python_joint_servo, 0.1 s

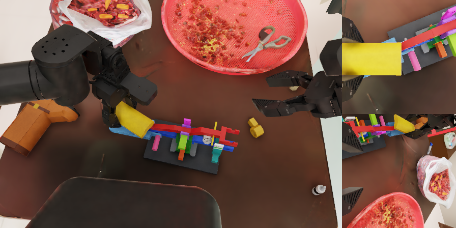R joints -89 -93 87 -126 -70 34 32, 441 -232 238, 37 64 -67, 86 -50 0, 66. L joints -86 44 -93 -115 -2 42 -82, 414 116 115, 0 -3 -100, -87 50 -1, 56. Camera 73 -45 819, 45 4 -89, 9 -100 0
right.servo_j([-1.549, -1.627, 1.522, -2.199, -1.229, 0.591, 0.560])
right.gripper.move(0.066)
left.servo_j([-1.503, 0.771, -1.631, -2.001, -0.032, 0.735, -1.426])
left.gripper.move(0.056)

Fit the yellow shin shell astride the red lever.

right.gripper.move(0.067)
left.servo_j([-1.479, 0.774, -1.604, -2.062, -0.010, 0.956, -1.401])
left.gripper.move(0.044)
